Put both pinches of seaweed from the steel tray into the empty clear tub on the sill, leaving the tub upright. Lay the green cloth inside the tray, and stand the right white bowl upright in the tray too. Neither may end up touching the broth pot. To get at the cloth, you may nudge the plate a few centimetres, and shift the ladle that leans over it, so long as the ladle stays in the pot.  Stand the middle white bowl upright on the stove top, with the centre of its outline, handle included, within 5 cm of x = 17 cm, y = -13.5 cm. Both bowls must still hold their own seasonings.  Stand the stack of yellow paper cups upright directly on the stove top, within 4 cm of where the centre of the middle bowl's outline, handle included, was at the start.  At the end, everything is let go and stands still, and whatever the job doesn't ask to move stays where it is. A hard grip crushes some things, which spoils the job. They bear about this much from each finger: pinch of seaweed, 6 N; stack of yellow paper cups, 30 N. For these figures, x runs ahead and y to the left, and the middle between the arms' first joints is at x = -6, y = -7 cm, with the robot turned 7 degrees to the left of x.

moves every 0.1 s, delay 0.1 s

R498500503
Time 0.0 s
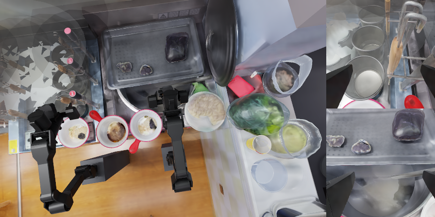C581 R501725311486565574598500518087 L377725290483565574598502521086

R493501510499497499500
R485502520498493499500
R476504529498490499500
R468508537497487498500
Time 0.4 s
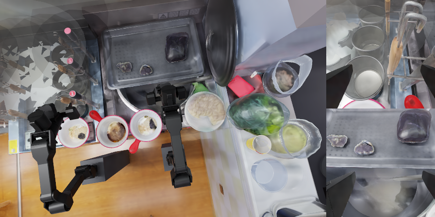C581 R497726316482567572597500524086 L377725290483565574598502521086

R462513542497486498500
R456519545496484498500
R451526546496483498500
R449533544497483498500
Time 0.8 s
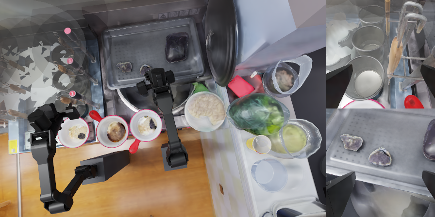C581 R481733333470571563590500543086 L377725290483565574598502521086

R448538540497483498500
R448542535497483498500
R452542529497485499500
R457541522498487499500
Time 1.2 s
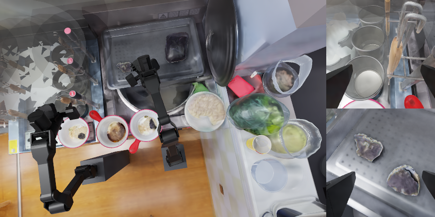C581 R461749348457575551578501563086 L377725290483565574598502521086

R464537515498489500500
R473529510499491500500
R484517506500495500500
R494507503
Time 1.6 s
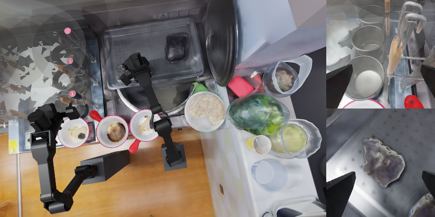C581 R449763353451576542568503574086 L377725290483565574598502521086

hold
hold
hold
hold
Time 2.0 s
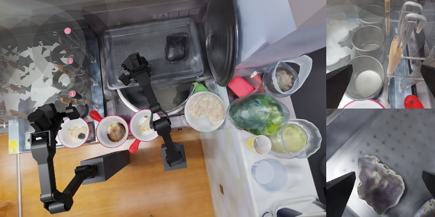C581 R448764353450576542567502574086 L377725290483565574598502521086

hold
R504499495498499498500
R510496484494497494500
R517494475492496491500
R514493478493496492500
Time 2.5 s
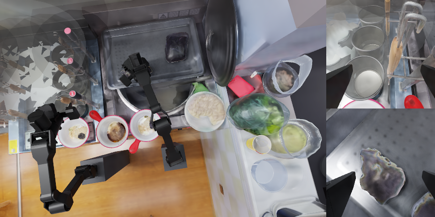C581 R450763349453580537566503575086 L377725290483565574598502521086

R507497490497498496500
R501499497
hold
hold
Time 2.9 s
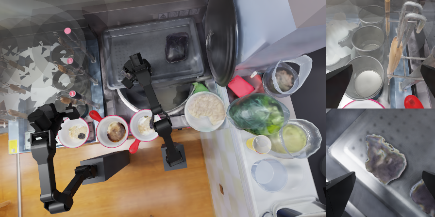C581 R453762345457584532564503577086 L377725290483565574598502521086

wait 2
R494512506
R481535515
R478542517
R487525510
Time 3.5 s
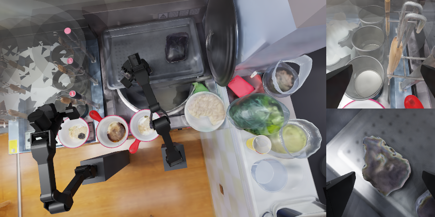C581 R449770348457584532563503577086 L377725290483565574598502521086

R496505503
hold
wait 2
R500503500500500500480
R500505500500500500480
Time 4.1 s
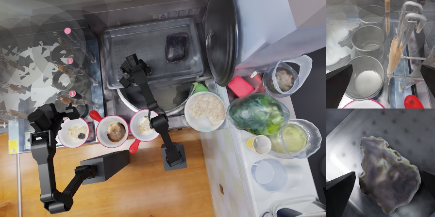C581 R447773350457584533563502577081 L377725290483565574598502521086

R500505500500500500491
R499504498
R500503499
R500503500
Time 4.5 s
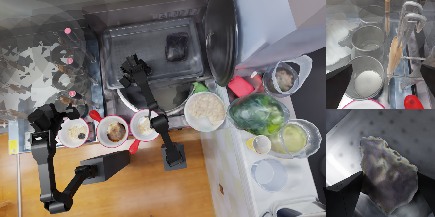C581 R447773350457584534564502577066 L377725290483565574598502521086

R499502499
R500503499
R500503499
hold
R499503499
R500503499
R501502499
R500503499
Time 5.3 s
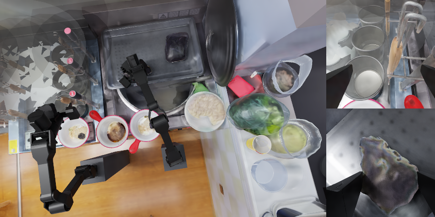C581 R447773350457583534564502577066 L377725290483565574598502521086

R502492498
R503482496
R514467490502503499500
R523456484506506499500
R532456478509508499500
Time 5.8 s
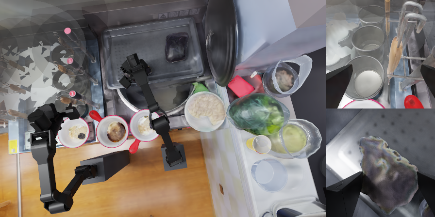C581 R450765347458584534565501576066 L377725290483565574598502521086

R536461476510510499500
R538463474510511498500
R538462474510511498500
R538461474510511499500
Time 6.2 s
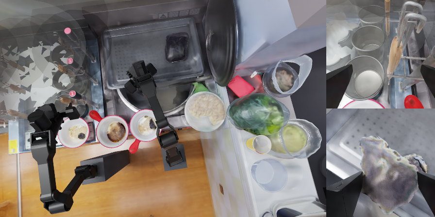C581 R464750337466579551574490566066 L377725290483565574598502521086

R538462474511511499500
R538462474511511498500
R539462473511511498500
R539461473510511499500
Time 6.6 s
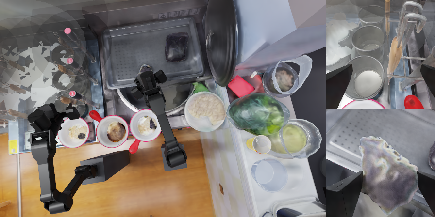C581 R478735327477571566582479552066 L377725290483565574598502521086

R539462473510512499500
R538462473510511498500
R538462473511511498500
R538462473511511498500
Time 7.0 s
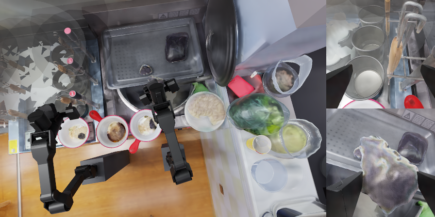C581 R493719317489562578589471536066 L377725290483565574598502521086

R538462472510511498500
R539462472510511498500
R538461472511511498500
R538461472511511499500
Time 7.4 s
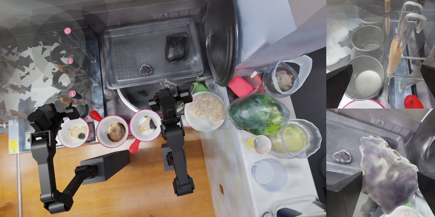C581 R510703306505548588592464515066 L377725290483565574598502521086

R538462472510511499500
R539461472510511498500
R538462472510511498500
R537462471510511498500
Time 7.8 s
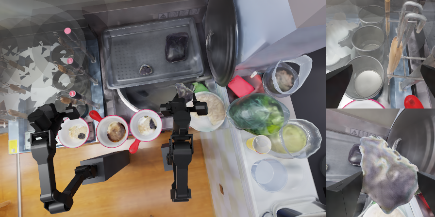C581 R524689297518537591592461497066 L377725290483565574598502521086

R536463472511510498500
R527471478508508498500
R519479484506506499500
R510489492503503500500
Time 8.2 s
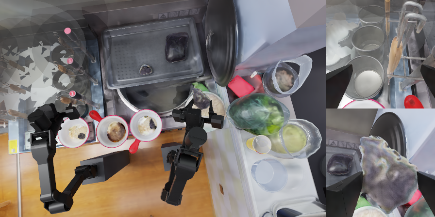C581 R536677288530525592590461481066 L377725290483565574598502521086

R503496497
hold
hold
hold
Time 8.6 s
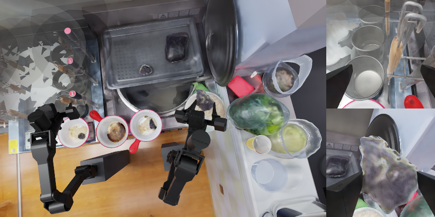C581 R538675287531524592590462479066 L377725290483565574598502521086

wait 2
R503500500500501500500
R510502501498504500500
R521506503496507501500
R533510503493511503500
R544514500492515504500
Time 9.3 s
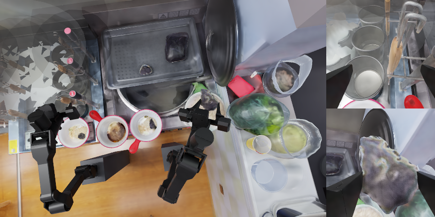C581 R544676288538527588589462473066 L377725290483565574598502521086

R553516496491518506500
R562520490490521507500
R567523482489523509500
R571526472490524511500
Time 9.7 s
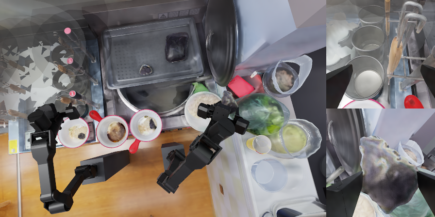C581 R567683285556542571583465456066 L377725290483565574598502521086

R573528461491525512500
R571531450492526513500
R567532440493526514500
R560532432494526514500
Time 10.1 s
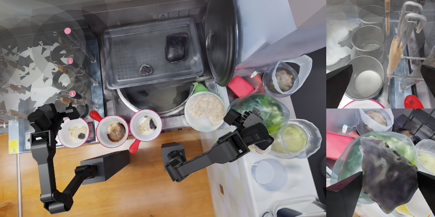C581 R596695268568561542568471432066 L377725290483565574598502521086

R551532427496525514500
R541532425497524514500
R531531425498522513500
R522528430500519512500
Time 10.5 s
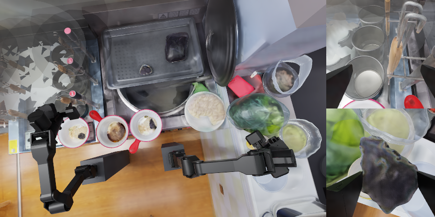C581 R616708239564576515545478414066 L377725290483565574598502521086

R514524437501517510500
R508520449501514508500
R504515462501510506500
R502509477501506504500
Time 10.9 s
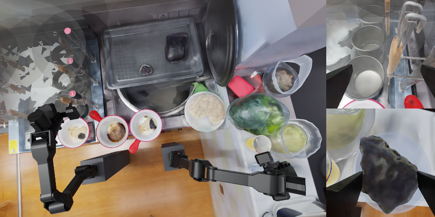C581 R621717216555584502528484405066 L377725290483565574598502521086

R500503491
hold
hold
hold
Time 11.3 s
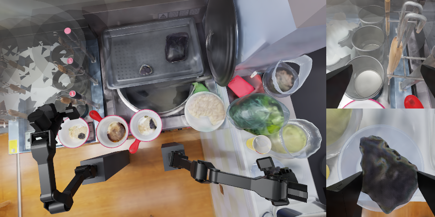C581 R621719212553585501525485404066 L377725290483565574598502521086

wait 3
R507511499500500503500
R519536498500500512500
R527557496500500518500
R522552497500500517500
R510525499500500508500
